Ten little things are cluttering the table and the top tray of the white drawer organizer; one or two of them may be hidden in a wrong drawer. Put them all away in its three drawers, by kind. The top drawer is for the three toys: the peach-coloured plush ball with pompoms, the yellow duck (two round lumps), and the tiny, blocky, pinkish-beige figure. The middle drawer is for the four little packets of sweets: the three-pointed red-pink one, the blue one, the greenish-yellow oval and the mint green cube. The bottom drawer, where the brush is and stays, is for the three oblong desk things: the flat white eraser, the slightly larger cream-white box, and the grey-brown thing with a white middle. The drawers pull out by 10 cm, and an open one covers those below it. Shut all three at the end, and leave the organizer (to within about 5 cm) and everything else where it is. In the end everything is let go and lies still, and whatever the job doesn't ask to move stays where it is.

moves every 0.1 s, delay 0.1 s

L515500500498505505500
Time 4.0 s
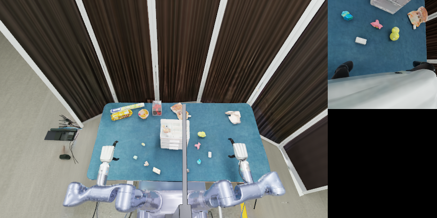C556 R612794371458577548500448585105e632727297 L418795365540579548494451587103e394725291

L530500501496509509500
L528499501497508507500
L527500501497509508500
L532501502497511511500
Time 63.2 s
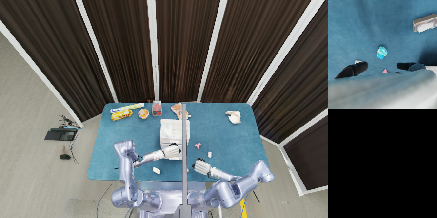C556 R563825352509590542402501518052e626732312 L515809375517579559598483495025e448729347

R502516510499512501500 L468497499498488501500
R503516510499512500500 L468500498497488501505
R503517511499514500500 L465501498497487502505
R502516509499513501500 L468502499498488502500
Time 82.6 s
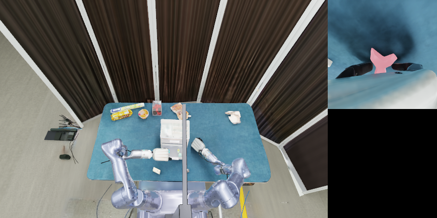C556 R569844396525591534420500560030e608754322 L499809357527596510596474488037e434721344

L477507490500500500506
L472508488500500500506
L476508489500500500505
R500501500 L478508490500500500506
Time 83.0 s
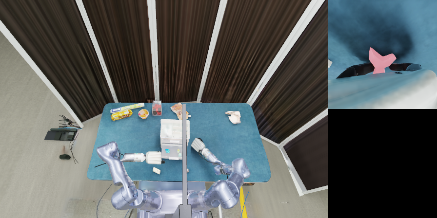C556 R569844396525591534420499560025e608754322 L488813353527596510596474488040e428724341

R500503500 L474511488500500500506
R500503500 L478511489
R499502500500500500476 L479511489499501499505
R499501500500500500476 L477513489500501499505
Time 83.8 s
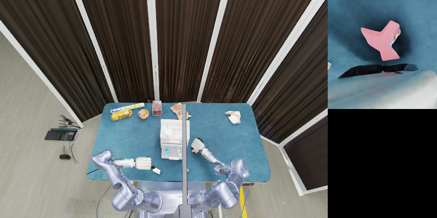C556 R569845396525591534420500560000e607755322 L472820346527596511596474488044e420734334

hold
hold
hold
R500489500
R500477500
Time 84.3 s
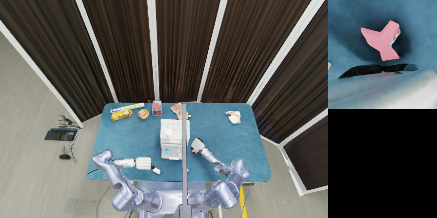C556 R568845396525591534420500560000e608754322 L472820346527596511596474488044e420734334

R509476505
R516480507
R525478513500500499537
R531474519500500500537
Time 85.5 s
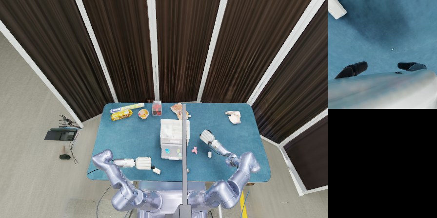C556 R584827405524591534420499560055e615737326 L472820346527596510596474487044e420734334

R506496503
R505497503
R503498502
hold
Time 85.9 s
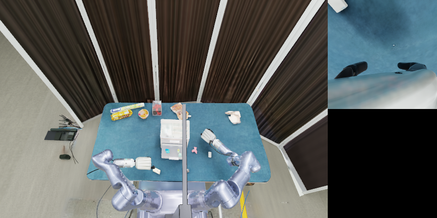C556 R586826407524591534420499560055e616736326 L472820346527596510596474487044e420734334

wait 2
R489504490498501501496
R478508481496503502500
R477510479495503504500
R480511480495504505500
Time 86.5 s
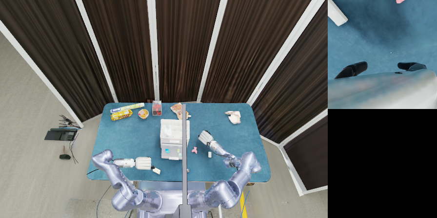C556 R579828401523592530421500561055e616737325 L472820346527596510596474487044e420734334

R478511478495504504500
R478511479495504505500
R479512479495504505492
R478514478495504504492
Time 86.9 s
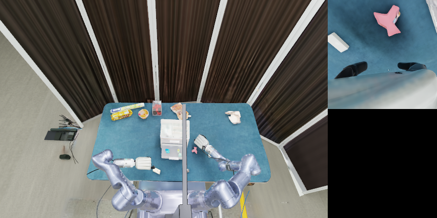C556 R570832393520595524424500565052e616741323 L472820346527596510596474487044e420734334

R479512480495503504500
R483514483496503504500
R484517484496503504500
R489519488496503503500
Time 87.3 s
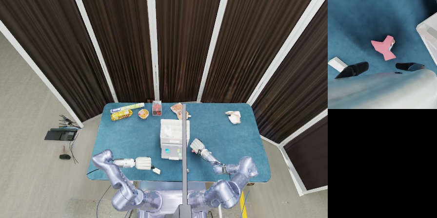C556 R563837387517597519426500567049e615746322 L472820346527596510596474487044e420734334

R495517494498502502500
R499513497 L501501499
R499511497 L501501498
R500506499500500500460 L501501498
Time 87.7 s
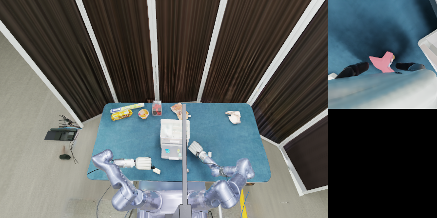C556 R561844384515598516427500569048e612751321 L472820346527596510596474487045e421734334

R500502499500500500460
R500501499500500500484
hold
hold
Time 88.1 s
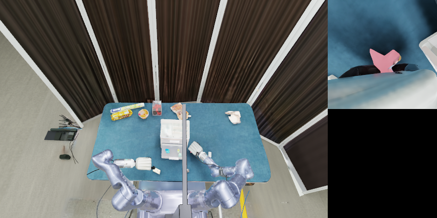C556 R561844384515598516427500568001e612751321 L472820346527596510596474487045e420734334

hold
hold
R500491500
R500500500
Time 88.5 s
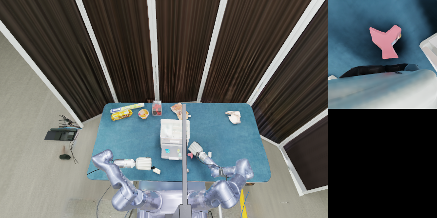C556 R560843384515598516427500568000e612751320 L472820346527596510596474487045e420734334

R500500500
R498499497
R499498500
R502499501
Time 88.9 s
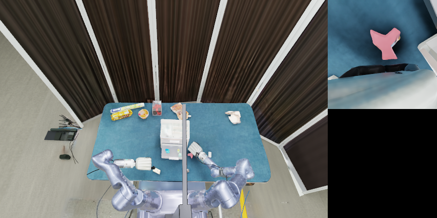C556 R560843383515598516427500568000e612751320 L472820346527596510596474487045e420734334

hold
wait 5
R500490500
R500480500500499500500
R506482504
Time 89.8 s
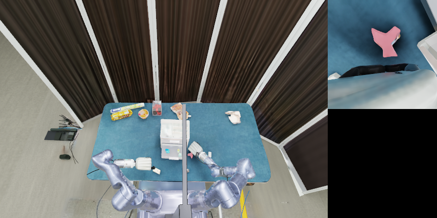C556 R560840383515598516427500568000e613749321 L472820346527596510596474487045e420734334

R510489506
R512494507500499500540
R511497507500499500540
R512498508501499499538
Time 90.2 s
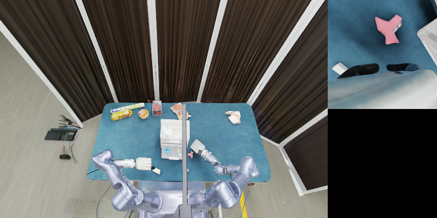C556 R564836385514598515427500568022e616744321 L472820346527596510596474487045e420734334

R508499505500499499521
R507499504500499499510
R505500503
R506500503
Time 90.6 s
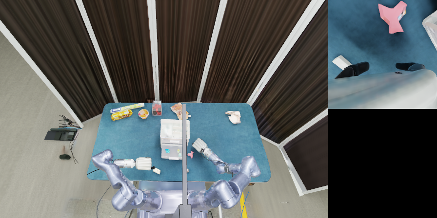C556 R568836387514598515427500568048e617742321 L472820346527596510596474487045e420734334

R505500503501500499500
R506499504
R503500502
hold
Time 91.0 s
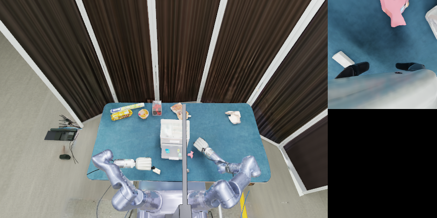C556 R570836389514598516427499569048e617742321 L472820346527596510596474487045e420734334

hold
hold
R498501498496507500500
R497501496492514500500
R493501495490518504500
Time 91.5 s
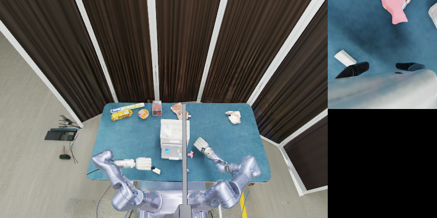C556 R571836389518598512431503573048e617741322 L472820346527596510596474487045e420734334

R495501496491518504500
R495500497491518504496
R495500497492518504500
R494500497492518504500
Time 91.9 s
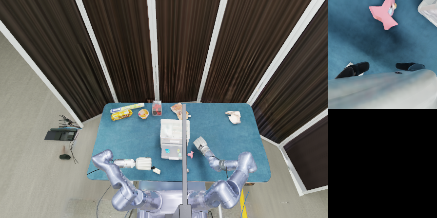C556 R569836387513599494455511588048e612740328 L472820346527596510596474487045e420734334

R494500496492517504500
R494499497493517504500
R495500496493518505500
R495501496493517505500
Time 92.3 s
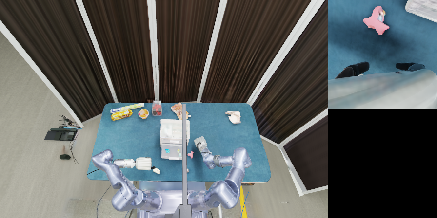C556 R568836385504598481478520596048e606740333 L472820346527596510596474487045e420734334

R495501497494517505500
R495500497494518506500
R496500496494517506500
R496500496495517506494
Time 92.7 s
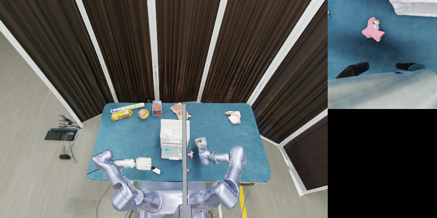C556 R566836384492596474498526596048e603740336 L472820346527596510596474487045e420734334

R496501496495517506494
R495501496495517506500
R495500497496518507500
R495500496496518507500
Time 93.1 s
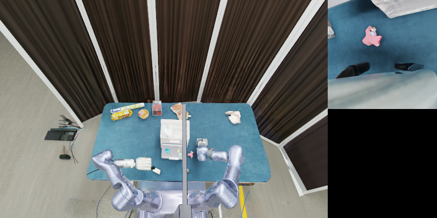C556 R565836382473592472522534591043e600741337 L472820346527596510596474487045e420734334

R497501496496517507500
R496501496497517507500
R496501496497518507500
R497501495497517507500
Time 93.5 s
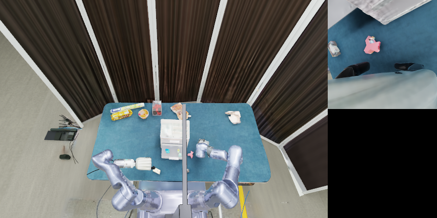C556 R564836381457588477541541581043e599743337 L472820346527596510596474487045e420734334

R497501495498517507500
R497501495498518507500
R497501495498518507500
R499501497499510504500
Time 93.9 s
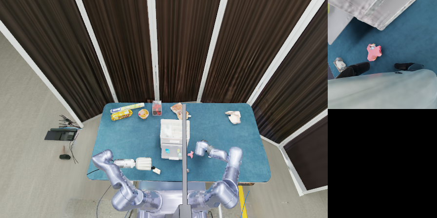C556 R562836380444582488556548568043e599745336 L472820346527596510596474487045e420734334

R500501498
hold
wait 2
R491505500
R483510501
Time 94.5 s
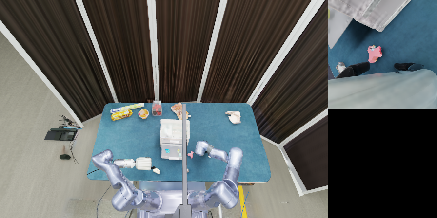C556 R562837380443581490558549566043e597747336 L472820346527596510596474487045e420734334

R480510501
R483508500
R490505500
R493503499
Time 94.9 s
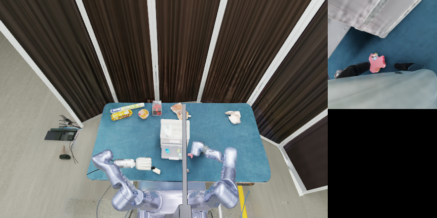C556 R555841380442581489557549566043e592749337 L472820346527596510596474487045e420734334

R493502498
R492501495
R493500495
R495500496
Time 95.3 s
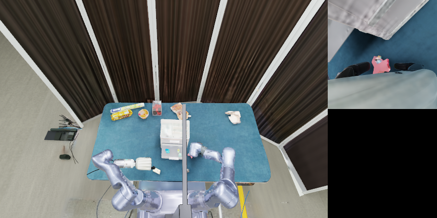C556 R553841378442581489557549566043e590750337 L472820346527596510596474487045e420734334

R496500496
R496500496
R497500497
R497500497
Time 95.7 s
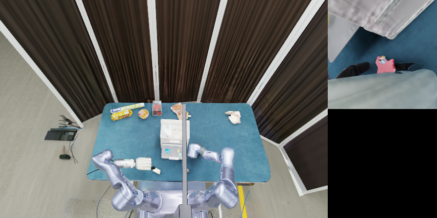C556 R551842376443581489557549566043e590751337 L472820346527596510596474487045e420734334

R497499497
R497500498500499500495
R499500500500500500495
R499500501500500500493
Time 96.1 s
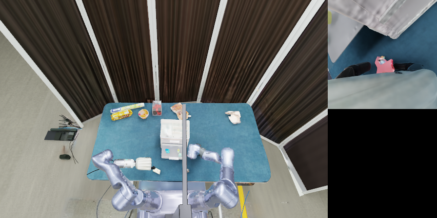C556 R550842375442581489557549566039e589751337 L472820346527596510596474487045e420734334

R499499501500500500493
hold
hold
hold
